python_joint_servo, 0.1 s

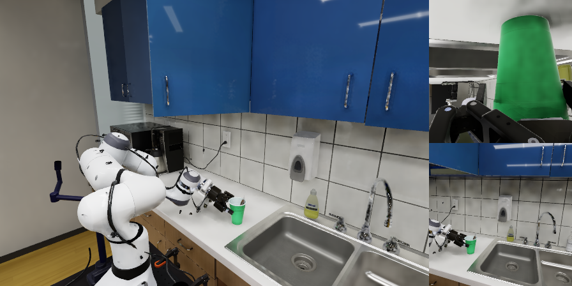R joints -89 -74 115 -123 5 145 102, 568 44 76, 33 -83 -44, 93 37 0, 87. Camera -239 -634 675, 67 70 -23, 72 -69 0
arm.servo_j([-1.547, -1.298, 2.000, -2.151, 0.084, 2.522, 1.786])
arm.gripper.move(0.087)

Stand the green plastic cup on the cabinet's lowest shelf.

arm.servo_j([-1.553, -1.321, 2.007, -2.149, 0.084, 2.544, 1.776])
